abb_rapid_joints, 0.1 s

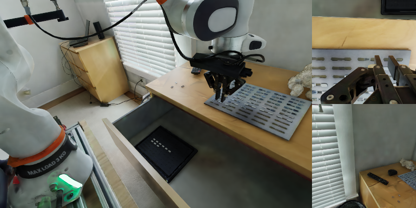R joints -24 19 7 -126 -3 145 -20, 532 -154 60, 0 1 -100, -9 100 1, 17. Camera 121 -403 407, 40 69 -60, 79 -60 -16
MoveAbsJ [-23.6,18.6,7.2,-126.1,-3.1,144.5,-20.1], vmax, fine, tool0;
g_MoveTo 17.1;

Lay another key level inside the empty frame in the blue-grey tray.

MoveAbsJ [-22.0,12.0,7.8,-135.2,-3.1,147.4,-16.3], vmax, fine, tool0;
g_MoveTo 17.2;
